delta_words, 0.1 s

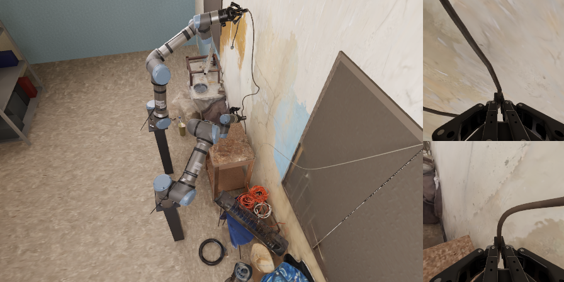R 285 1543 1515, 60 56 57, 79 -53 -31, 8. L 210 665 1579, 98 -19 7, -19 -74 64, 8. Camera 2312, 0 77 63, 100 0 0

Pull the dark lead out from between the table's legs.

R left 20 up 94 away 29 tipnear 8 ccw 3 tipleft 1 close 8 L right 0 close 7
